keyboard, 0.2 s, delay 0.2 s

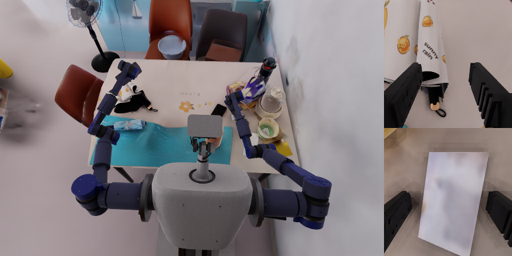R 318 1269 792, 37 91 19, 45 0 -89, 59. L -380 1043 926, -8 88 47, 77 -24 59, 36. Camera 1286, 0 88 48, 100 0 0

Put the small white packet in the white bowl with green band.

R> x16 L> x1
